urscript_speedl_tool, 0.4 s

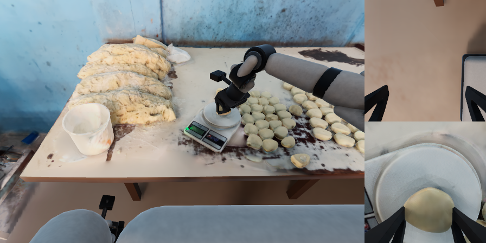R 157 449 501, -18 95 25, 81 0 59, 50. L -281 742 175, -22 92 32, 97 24 -1, 89. Base. Camera 515, 0 72 70, 100 0 0

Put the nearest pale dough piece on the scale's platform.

speedl(in_tool([0.003, 0.000, -0.004, 0.00, 0.01, 0.00]), a=5) # right
rq_move(119) # right
speedl(in_tool([0.000, 0.000, 0.000, 0.00, 0.00, 0.00]), a=5) # left
rq_move(2) # left
set_base([0.000, 0.000, 0.000])
